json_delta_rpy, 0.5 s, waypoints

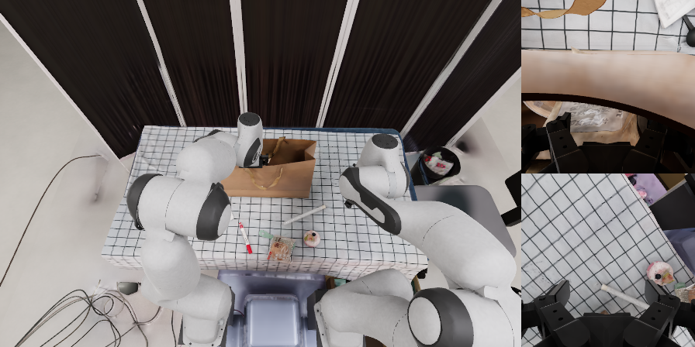R 359 -294 240, -6 -2 -100, -79 61 3, 85. L 529 102 162, 5 1 -100, -2 100 1, 68. Camera -95 27 1182, 50 3 -86, 4 -100 -1

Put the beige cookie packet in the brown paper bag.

{"right": {"position": {"x": 0.0, "y": 0.2, "z": 0.0}}, "left": {"position": {"x": 1.9, "y": 1.7, "z": -10.2}, "rotation": {"roll": -0.3, "pitch": -1.2, "yaw": 0.3}, "grip": 0.33}}
